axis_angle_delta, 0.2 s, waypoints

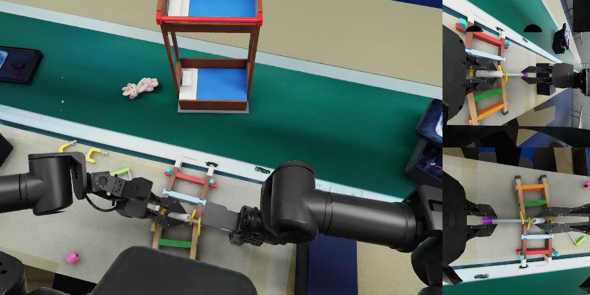R 244 -53 42, 0 22 -98, 100 2 0, 20. L 241 107 47, 3 -71 -71, -100 -4 -1, 19. Camera 126 -43 881, 38 10 -92, 25 -97 0

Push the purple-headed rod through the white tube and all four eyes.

right position: -0.5 0.1 0.6; rotation: 0.25 0.01 -0.97 2.5; gripper: 0.0
left position: -0.2 -0.1 0.0; rotation: -0.88 0.47 -0.02 0.9; gripper: 0.0
